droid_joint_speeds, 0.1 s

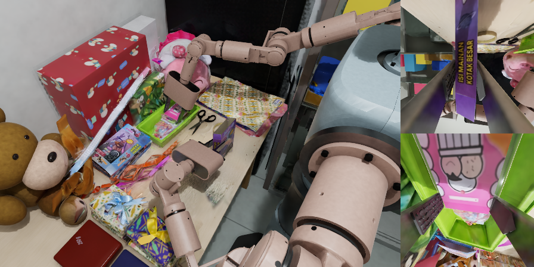R joints -32 99 78 -28 16 70 103, 643 -107 60, 24 22 -95, -97 5 -23, 70. L joints -98 -96 123 -94 -61 66 -116, 369 -45 112, -2 -95 -32, 100 -2 -1, 27. Camera 66 505 860, 38 -55 -74, -82 -57 0

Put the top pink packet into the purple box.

[-0.03, -0.06, -0.13, -0.61, 0.09, 0.53, 0.11, 0.19, 0.00, 0.00, 0.00, 0.00, 0.00, 0.00, 0.00, 0.70]
